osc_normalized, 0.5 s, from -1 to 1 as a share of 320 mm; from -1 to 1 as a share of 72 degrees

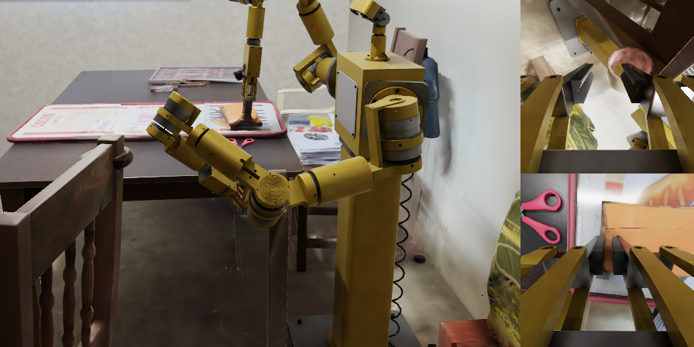R 320 -144 57, 10 1 -99, 10 -99 0, 9. L 322 293 -58, -62 -46 -63, 3 -82 57, 39. Camera 467 1715 542, -10 -93 -34, -99 10 0

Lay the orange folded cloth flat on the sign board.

[-0.001, 0.005, -0.020, 0.002, -0.003, -0.002, 0.47, 0.000, 0.000, 0.000, 0.000, 0.000, 0.000, 0.12]
